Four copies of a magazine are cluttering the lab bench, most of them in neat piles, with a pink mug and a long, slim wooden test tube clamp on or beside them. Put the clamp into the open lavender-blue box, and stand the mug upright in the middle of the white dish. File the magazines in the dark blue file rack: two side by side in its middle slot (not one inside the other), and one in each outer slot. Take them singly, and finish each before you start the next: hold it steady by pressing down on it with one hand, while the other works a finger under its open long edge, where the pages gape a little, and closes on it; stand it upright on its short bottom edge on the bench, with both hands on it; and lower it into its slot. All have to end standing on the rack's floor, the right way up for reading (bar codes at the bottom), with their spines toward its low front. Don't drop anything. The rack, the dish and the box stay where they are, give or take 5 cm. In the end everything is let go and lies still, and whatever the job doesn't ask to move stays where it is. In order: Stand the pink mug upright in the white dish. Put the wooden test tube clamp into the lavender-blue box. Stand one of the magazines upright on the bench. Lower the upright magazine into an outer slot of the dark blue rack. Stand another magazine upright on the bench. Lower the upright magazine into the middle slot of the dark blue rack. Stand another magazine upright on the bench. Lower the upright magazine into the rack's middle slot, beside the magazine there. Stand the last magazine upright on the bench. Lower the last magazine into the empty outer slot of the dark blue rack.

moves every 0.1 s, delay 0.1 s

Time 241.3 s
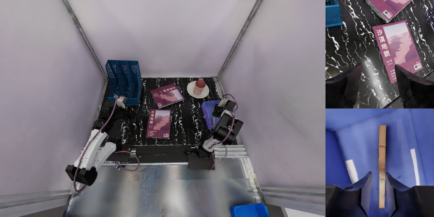C560 R609733376507576564598505483024 L446698356551551569586467461061

R497450516511499500500 L510509499503511506491
R485448514510497505500 L514514498503514508491
R476438516512495508500 L517520498502517510494
R480438521515496506500 L514517498502513508500
R474446519515495508500 L514518498502514509491
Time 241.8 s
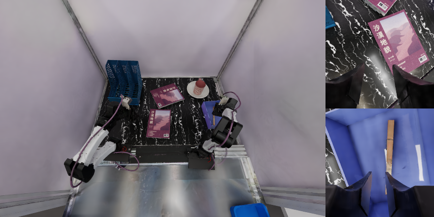C560 R604727373500580561598511485024 L450702356556555562582474449052

R467456515513495511500 L516518497503516509491
R466461515512495512500 L516518498503516509494
R461463513512494514505 L517520498503517510491
R459466512511494515505 L517523497502517511491
R460469511511494514500 L516521497503517511493
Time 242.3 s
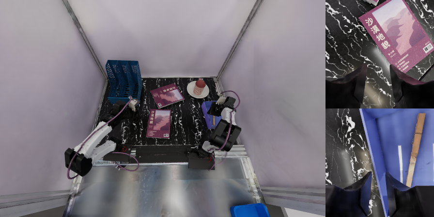C560 R591722371485579559596526490027 L456709355559562551574482436039

R457473508510494516500 L516521497503517511491
R455477505509494517500 L515520498504517511492
R457478505508495517500 L515519499504516510494
R455479506508494517500 L515518499504517510490
R454480506508494518500 L516517500504517510491
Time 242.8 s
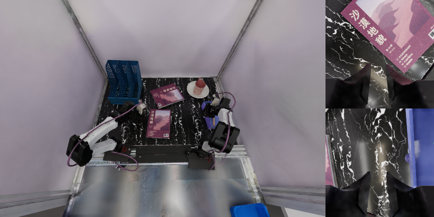C560 R575723366466577554590544495028 L462719353560571537561489422026

R456480506508495518500 L516515501504517510493
R455480506509495519500 L518513501504518510492
R454479509510495519500 L520510503505518509492
R457478512511495518500 L519508504506517508494
R456478514512494519505 L519511502504517508490
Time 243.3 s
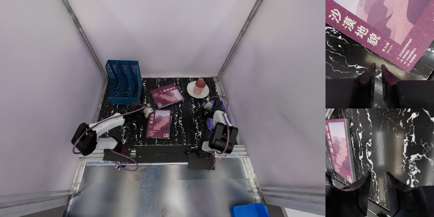C560 R559726360447572545579561497028 L468728351555580523545495411010

R456477515512495520505 L519512501503516508491
R457478514512495519500 L519511501502515507500
R455478513511494520500 L514505502503511505500
R454478514511494521500 L509499503503507502500
R456478515512494521500 L505495504504504500500
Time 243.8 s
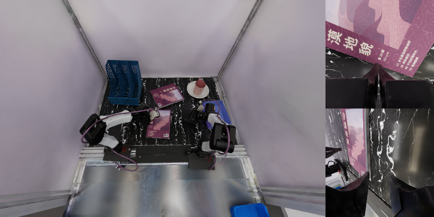C560 R543728356431562538566575499033 L473734350550585514531497405000

R457483511509494520500 L505494503503503499500
R458486508507494519500 L504495502502503500500
R457489505505493519500 L504495502502502500500
R468485508507495516500 L503495501
R475490514505496513500 L501498500
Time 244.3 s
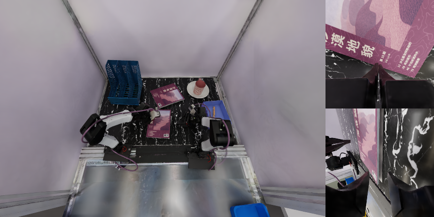C560 R528733350419552528553585496033 L474733351551585515528500404000

R482492521504496510500
R482498521502496508500
R483497520502495508500 L499500499
R486486526508497508500 L499501498
R486482530511496507500
